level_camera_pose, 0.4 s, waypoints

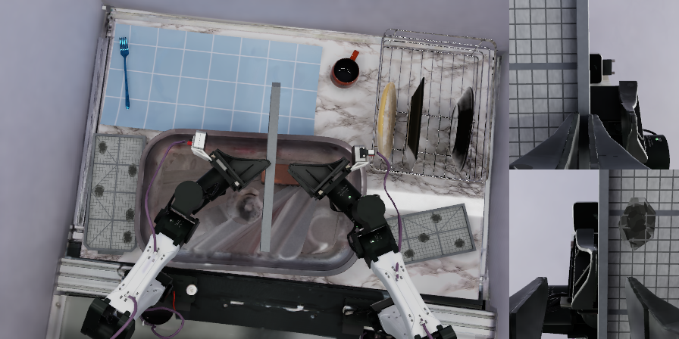R 89 1169 168, -68 1 74, 0 100 -1, 46. L 14 1180 182, 75 2 66, 1 -100 1, 7. Camera 1505, 0 99 14, 100 0 0
R522792292432501574500600499046 L503795295575502566501400501007

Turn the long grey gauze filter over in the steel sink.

R517793294434502575501600498046 L503795295575502566501400501000
